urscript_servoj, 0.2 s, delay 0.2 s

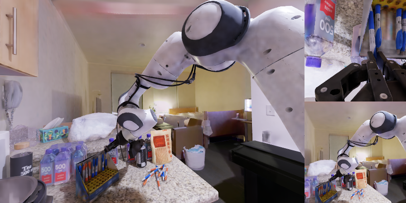R joints -5 24 11 -109 116 166 -136, 742 53 161, 75 32 -58, -45 89 -9, 11. Camera 113 326 417, 70 -71 1, -71 -70 -2
servoj([-0.0910, 0.4259, 0.1934, -1.8938, 2.0257, 2.8995, -2.3800])
rq_move(221)

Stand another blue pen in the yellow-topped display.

servoj([-0.0919, 0.4365, 0.1906, -1.8915, 2.0289, 2.8889, -2.3892])
rq_move(254)
